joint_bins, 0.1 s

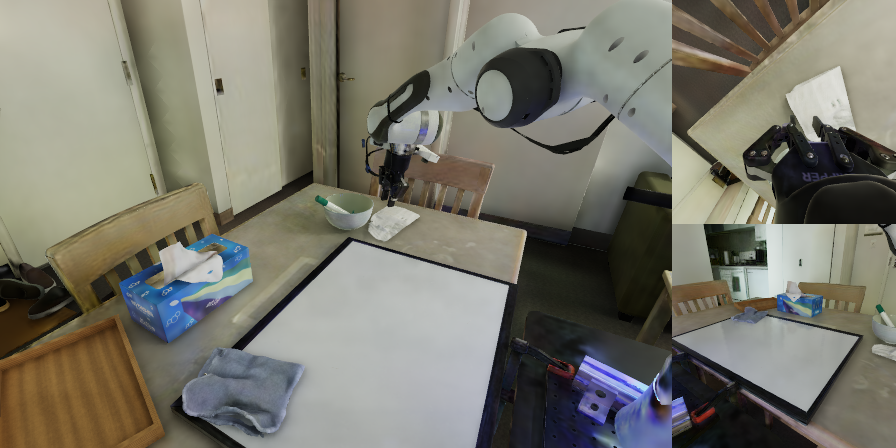R joints -32 61 -13 -64 22 130 -106, 618 -509 56, 15 -3 -99, -80 59 -14, 38. Camera 248 444 508, 45 -76 -47, -86 -51 0

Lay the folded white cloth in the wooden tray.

129 128 126 128 130 128 141 107
